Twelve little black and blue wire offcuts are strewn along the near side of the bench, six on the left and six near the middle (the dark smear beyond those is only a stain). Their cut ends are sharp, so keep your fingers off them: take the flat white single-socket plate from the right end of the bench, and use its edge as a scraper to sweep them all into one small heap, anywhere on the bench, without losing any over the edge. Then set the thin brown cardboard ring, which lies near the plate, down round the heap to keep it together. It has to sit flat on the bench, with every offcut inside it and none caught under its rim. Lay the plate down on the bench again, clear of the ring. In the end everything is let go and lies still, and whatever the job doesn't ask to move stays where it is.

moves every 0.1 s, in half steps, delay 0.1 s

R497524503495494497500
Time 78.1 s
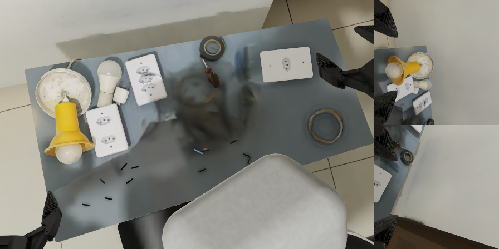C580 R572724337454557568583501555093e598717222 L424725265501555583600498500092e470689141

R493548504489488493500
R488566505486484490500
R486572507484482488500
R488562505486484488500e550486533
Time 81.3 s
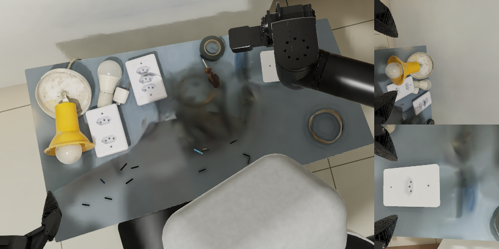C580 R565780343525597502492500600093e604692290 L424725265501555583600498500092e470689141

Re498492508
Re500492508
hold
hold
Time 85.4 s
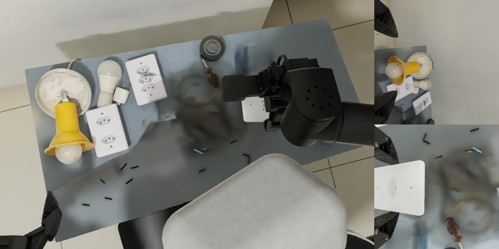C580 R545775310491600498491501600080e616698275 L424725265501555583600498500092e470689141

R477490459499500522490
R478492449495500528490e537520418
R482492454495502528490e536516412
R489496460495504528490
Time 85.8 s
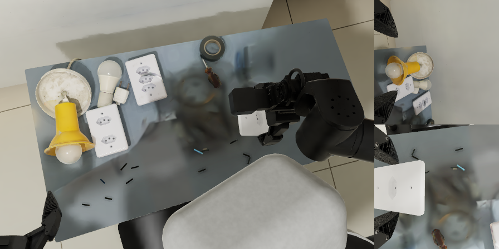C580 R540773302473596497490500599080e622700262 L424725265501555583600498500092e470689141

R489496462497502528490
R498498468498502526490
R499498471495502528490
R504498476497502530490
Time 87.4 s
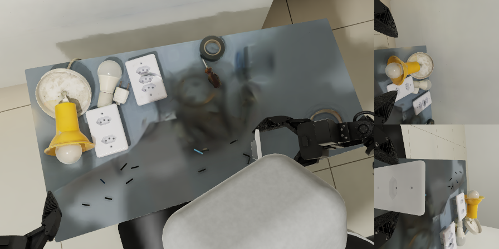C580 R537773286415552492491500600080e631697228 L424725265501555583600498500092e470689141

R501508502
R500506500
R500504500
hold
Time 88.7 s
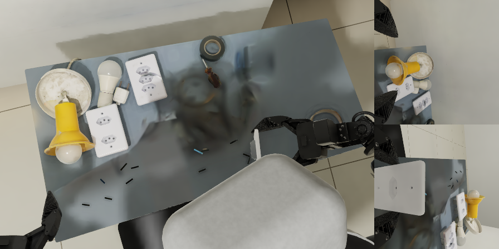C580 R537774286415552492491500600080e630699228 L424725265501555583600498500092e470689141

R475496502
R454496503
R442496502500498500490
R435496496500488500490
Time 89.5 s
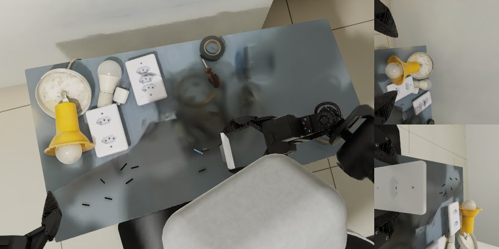C580 R517774284418552477473501596080e621707237 L424725265501555583600498500092e470689141

R439496489500484500490
R451496488500488500490
R463494491501492502490
R492492498
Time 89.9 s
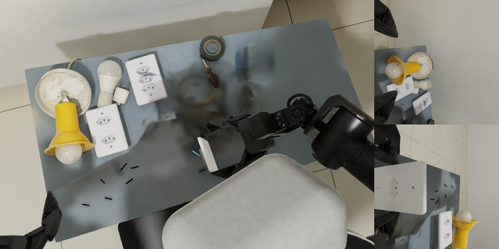C580 R507774281420552470465500594080e616710242 L424725265501555583600498500092e470689141

R515488506
R505472505
R483458496e499502487
R453464482e481512487
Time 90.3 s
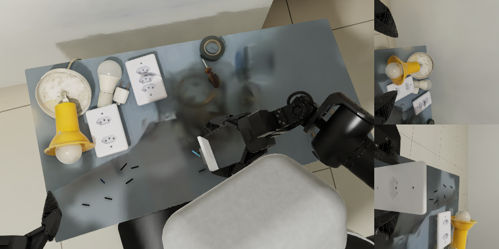C580 R507770281421552469464501593080e615711242 L424725265501555583600498500092e470689141

R436480476
R434486473
R434488475499498506490
R432492477499498506490
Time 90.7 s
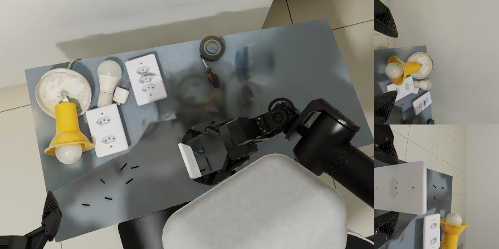C580 R495768276420551469464501593080e609714241 L424725265501555583600498500092e470689141

R430496474
R430494474501500504490
R431492473499500506490
R434496473
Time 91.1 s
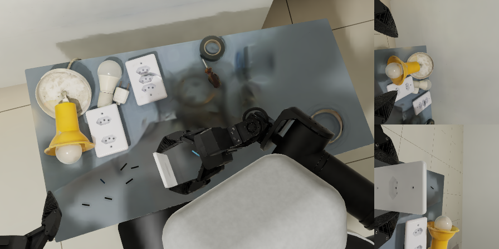C580 R481768271419549469464501593080e600717240 L424725265501555583600498500092e470689141

R432494475499498504490
R430494474499498506490
R435496478
R436496476499500504490
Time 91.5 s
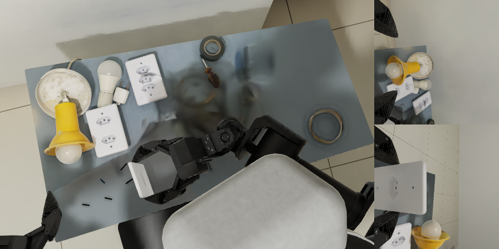C580 R467768266418547467464501593080e591720241 L424725265501555583600498500092e470689141

R432494475499500506490e464504520
R446496478e477502527
R450498479501498502490
R438494476499498504490
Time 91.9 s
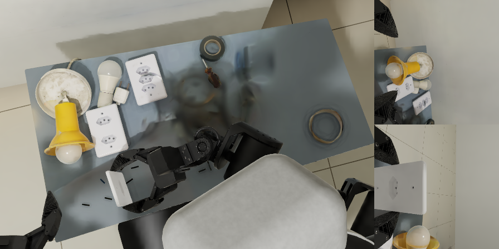C580 R455768262417545468464500593080e584721243 L424725265501555583600498500092e470689141

R436492474499498506490
R443496482499498506490e467498527
R451498482499498506490e475496535
R456496485500498506490
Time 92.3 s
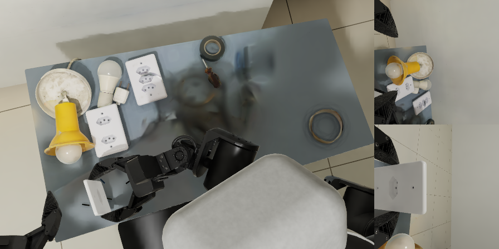C580 R444768257416542466463500593080e576721245 L424725265501555583600498500092e470689141

R461494484
R465496485497500505490
R467496490497500505490e480494530
R471500491497500503490e485492537
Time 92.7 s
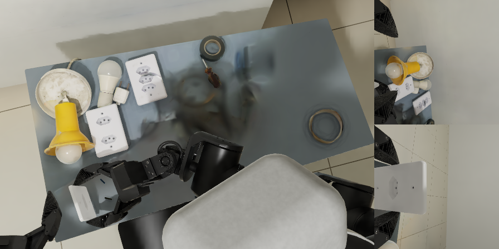C580 R436767253414538465463501593080e571720248 L424725265501555583600498500092e470689141

R477502494501496504490
R478502490499498506490
R477504492499500506490
R477504492499500506490e480492524
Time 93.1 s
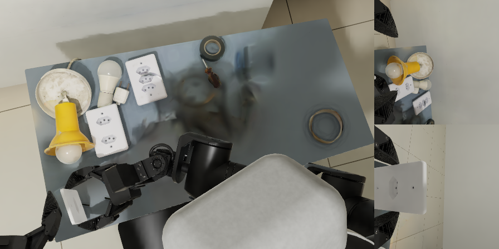C580 R431768252414535464462500592080e567719252 L424725265501555583600498500092e470689141

R479506493497500505490e480490530
R483510496499498504490
R488506497
R488502497
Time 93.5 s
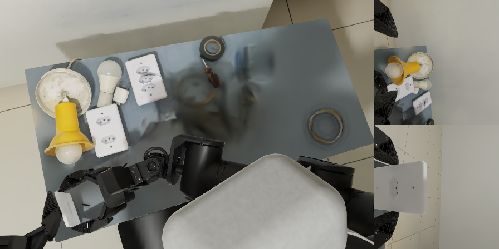C580 R428770251413533463461500592080e563718256 L424725265501555583600498500092e470689141

R488504497e487490526
R488504497500498502490
R496504499
R498506501
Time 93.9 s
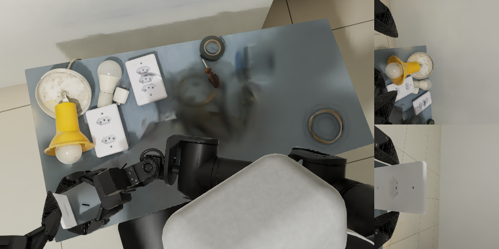C580 R427772250413532463461500592080e561716259 L424725265501555583600498500092e470689141

R496504499
R498506501
R498506501
R498504501
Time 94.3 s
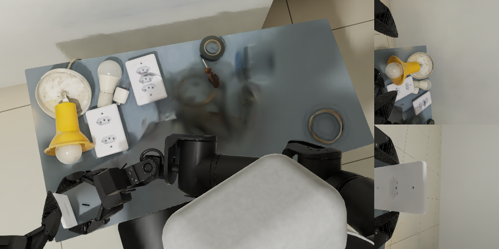C580 R426773250413531463461501592080e559715263 L424725265501555583600498500092e470689141

hold
hold
hold
hold
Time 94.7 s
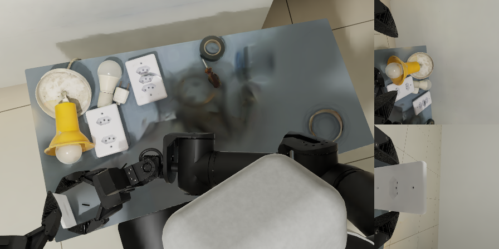C580 R426773250413531462460500592080e559713266 L424725265501555583600498500092e470689141

R511502505501496496490
R523500508502490490490
R541500516504478493490
R554500524502470499490
R555500534502480500490
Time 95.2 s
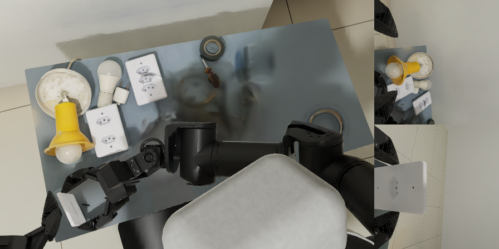C580 R434773252421535450447501585080e562712270 L424725265501555583600498500092e470689141

R552500538500492500490
R553500536500488500490
R552500538500480500490
R546500548502488499490
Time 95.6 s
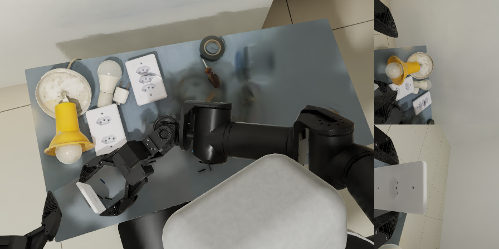C580 R445773258427535441438501578080e566710275 L424725265501555583600498500092e470689141

R540502553
R536500544500516500490
R532500539500532500490
R528498521498536500490
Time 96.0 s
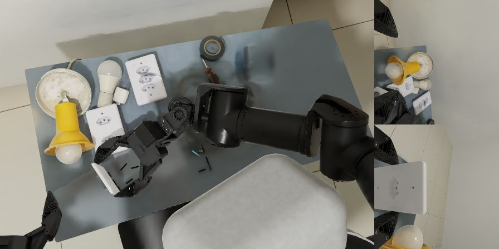C580 R451773269421536451447500585080e574709277 L424725265501555583600498500092e470689141

R524498512498536500490
R523498508500536502490
R521500505500536502490
R522500503498536500490
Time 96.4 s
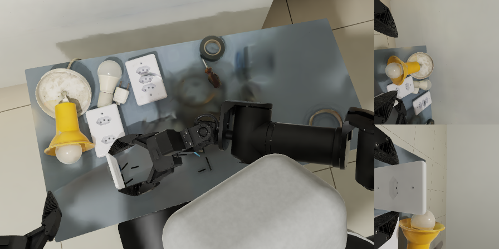C580 R455773273410536475473500596080e589712272 L424725265501555583600498500092e470689141

R524500502498536500490
R535500500498536500490
R542500498498534500490
R551500494498510500490
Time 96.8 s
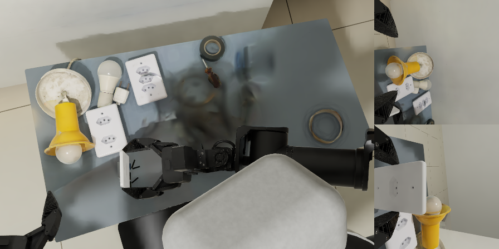C580 R462773275407536500500500600080e600712265 L424725265501555583600498500092e470689141

R558500490498486500490e545486493
R559500502500476500490e534480511
R556500506500470500490
R554500513502476500490
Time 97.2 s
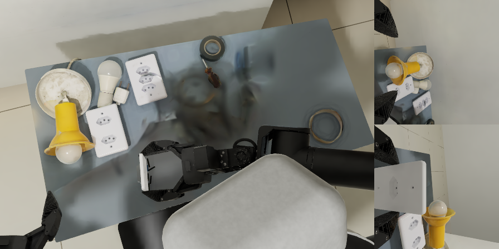C580 R473773272408536484483501599080e607709264 L424725265501555583600498500092e470689141

R555500520502486500490
R552500513500490500490
R548500514500492500490
R542500514500492500490
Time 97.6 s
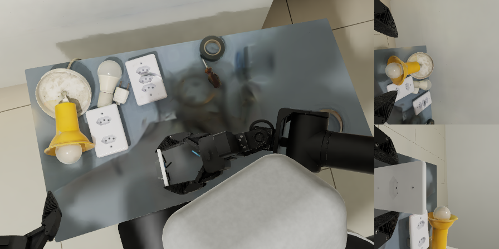C580 R484773275410535476475501597080e612705268 L424725265501555583600498500092e470689141

R538500513500492498490
R532500512500494498490
R530500512500494500490e510496494
R527500509e508498494
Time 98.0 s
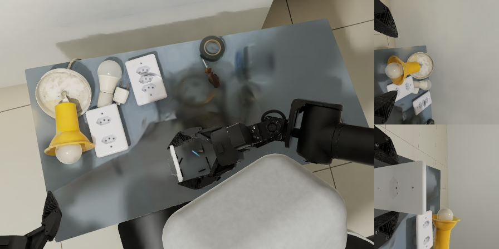C580 R491773277411536471469501595080e614703269 L424725265501555583600498500092e470689141

R524500510500496500490
R525500506
R524500510502496500490
R525500508500496500490
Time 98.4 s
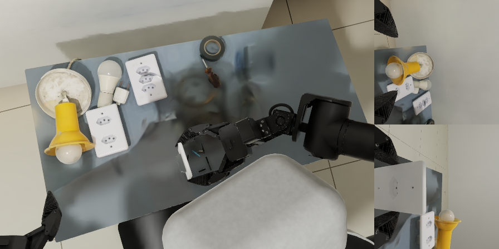C580 R496773278412535468466500594080e616702268 L424725265501555583600498500092e470689141

R522500510500496500490
R515500508
R513500507
R513500505500498500490
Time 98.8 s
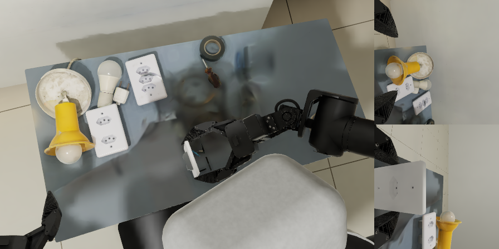C580 R499773279413535467465500594080e617702269 L424725265501555583600498500092e470689141

R513500505
R513500505500496500490
R513500505
R513500507
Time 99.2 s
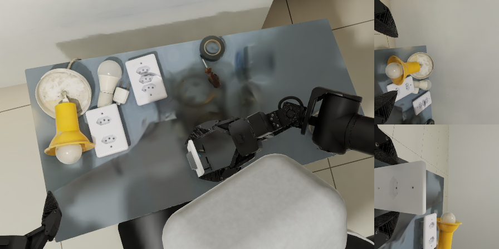C580 R501773279413535465462500593080e617701269 L424725265501555583600498500092e470689141

R509500504
R505500503
hold
hold
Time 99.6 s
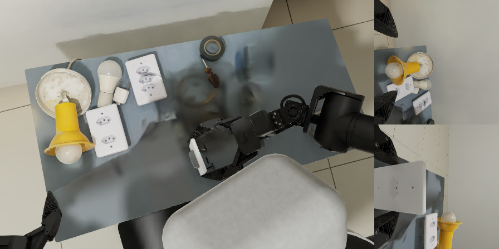C580 R502773280413535465463500593080e617701269 L424725265501555583600498500092e470689141

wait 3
R496500509500502498490
R494500517500506498490
R486500532501514496490
R482500539501518496490
R488500538503520497490
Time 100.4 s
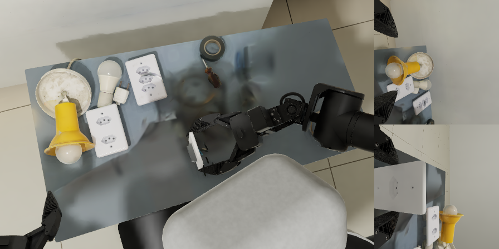C580 R500773286412537472470501596080e618700269 L424725265501555583600498500092e470689141

R493500537500524498490
R505498530500530500490
R517498525500536500490
R520500517498538500490
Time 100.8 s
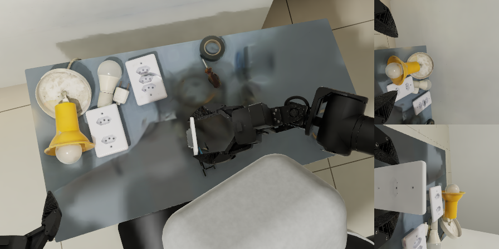C580 R501773294408539494493500600080e622699266 L424725265501555583600498500092e470689141

R517500515498538500490
R516500512498536501490e523500456
R514500510498536501490e518504453
R511500507500538500490
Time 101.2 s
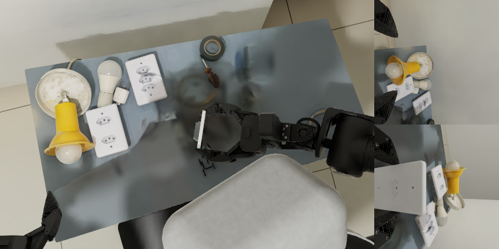C580 R505773299410539520521500598080e627698259 L424725265501555583600498500092e470689141

R508498502500538500490
R506500500498538501490
R504500499498538501490
R503500497498538500490
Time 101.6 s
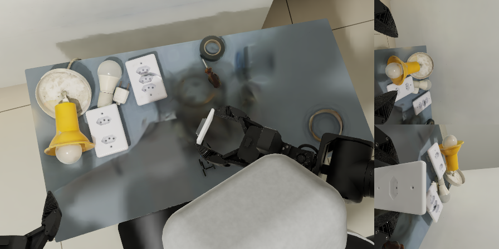C580 R507773301419538545549500587080e627700251 L424725265501555583600498500092e470689141

R501500494498538500490
R502500492500536502490
R502500490500536502490
R503500486498538501490e465530434
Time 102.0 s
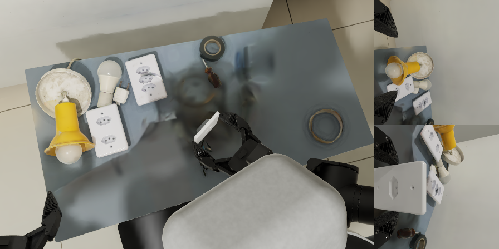C580 R509773302435538566571499570080e623705241 L424725265501555583600498500092e470689141

R502500482498538501490e460530430
R504500476498540501490
R504500476498540501490
R501500469498538501490
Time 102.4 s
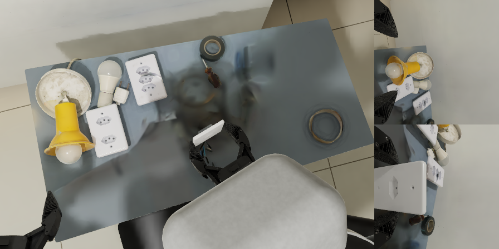C580 R510773299457538582589499546080e614711229 L424725265501555583600498500092e470689141

R500500465500536502490
R496500474500522502490
R497500479498516501490
R502500482500520502490
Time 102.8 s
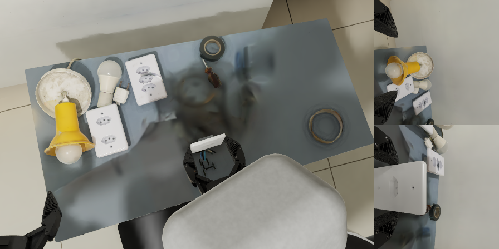C580 R511773294474538589596499529080e605714221 L424725265501555583600498500092e470689141

R499500479500518502490
R498500483498514500490
R499500487498510501490
R497500487500510502490
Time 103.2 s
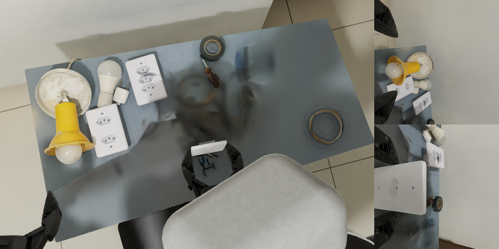C580 R511773291483539591598500518080e600715217 L424725265501555583600498500092e470689141

R499500485500512500490
R498500483500510500490
R498500485500508502490
R498500491
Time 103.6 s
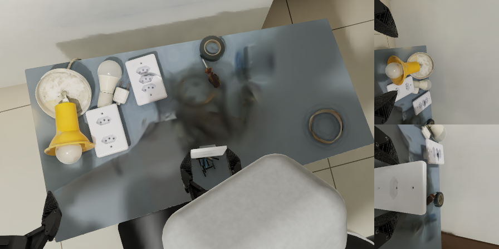C580 R512773289490538592599500511080e596715215 L424725265501555583600498500092e470689141

R497500495e500502508
Re502502509
hold
hold
